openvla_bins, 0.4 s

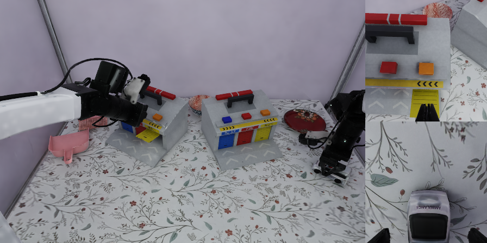R 470 135 790, -1 77 64, 61 -51 61, 81. L -121 -20 751, 39 12 91, 85 32 -41, 0. Camera 657, -1 -77 -64

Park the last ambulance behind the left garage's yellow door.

128 128 128 128 127 127 215 128 128 128 128 128 128 0
